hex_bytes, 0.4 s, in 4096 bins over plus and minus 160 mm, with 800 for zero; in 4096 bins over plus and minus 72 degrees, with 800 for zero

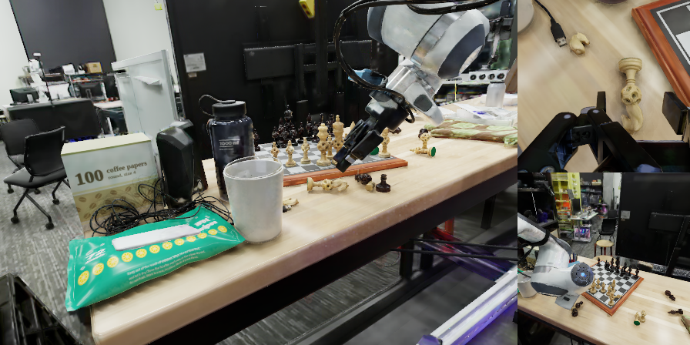R 159 208 623, -65 75 7, 13 2 99, 56. Camera 275, -3 33 94, 100 8 0

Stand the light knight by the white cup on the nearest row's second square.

7FB8058008048007FF5BC
